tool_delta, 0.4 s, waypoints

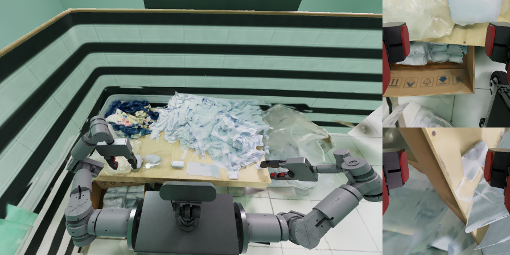R 558 1135 521, -56 76 33, -66 -65 38, 106. L -434 1037 506, -1 100 -1, 100 1 -1, 106. Camera 1471, 0 78 63, 100 -1 0

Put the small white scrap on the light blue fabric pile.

R503490513500500500500 L498502500500500500500
